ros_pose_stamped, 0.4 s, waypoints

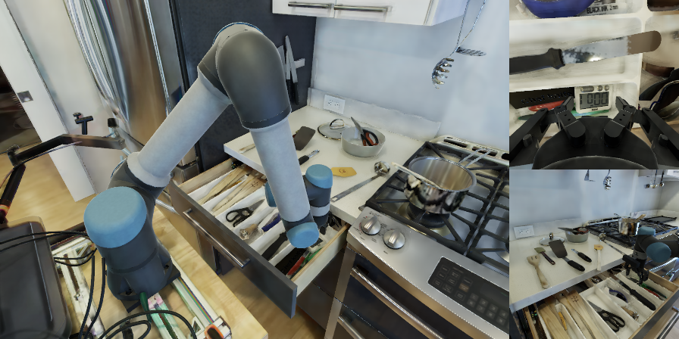R 506 -169 -123, 6 -1 -100, 100 -7 6, 85. Camera -68 -505 632, 55 60 -58, 72 -69 -3
pose: {position: {x: 0.5058, y: -0.1694, z: -0.1226}, orientation: {x: 0.732, y: 0.680, z: 0.019, w: 0.021}}
gripper: {position: 0.0848}

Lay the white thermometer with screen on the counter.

pose: {position: {x: 0.5071, y: -0.1673, z: -0.1375}, orientation: {x: 0.732, y: 0.681, z: 0.008, w: 0.006}}
gripper: {position: 0.0847}
